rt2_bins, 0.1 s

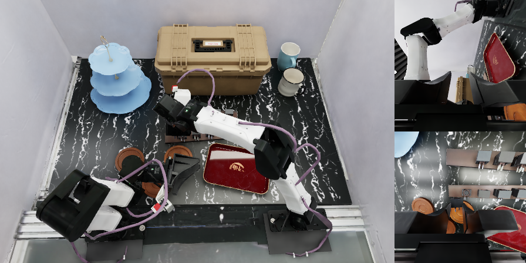R 323 99 98, 53 14 -83, 3 -99 -14, 30. L 146 39 177, -16 -99 6, -2 -6 -100, 48. Camera -164 50 946, 49 -3 -87, -5 -100 0

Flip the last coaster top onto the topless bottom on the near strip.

0 129 129 127 126 127 128 202 128 128 128 128 128 128 117
